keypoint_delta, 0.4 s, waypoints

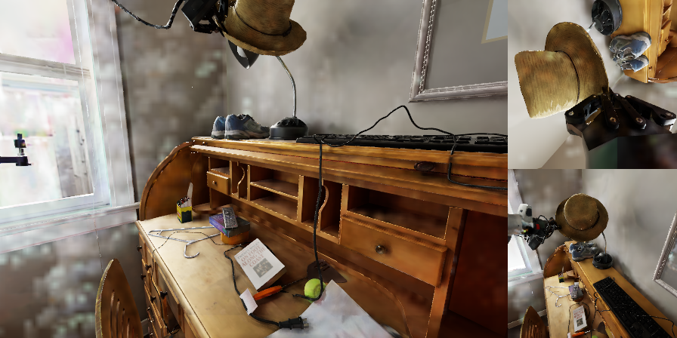R -97 -298 692, 36 26 89, -74 66 11, 5. Camera 458, 0 18 98, 100 -1 0

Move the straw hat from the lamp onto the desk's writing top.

R494493502495498502502492501
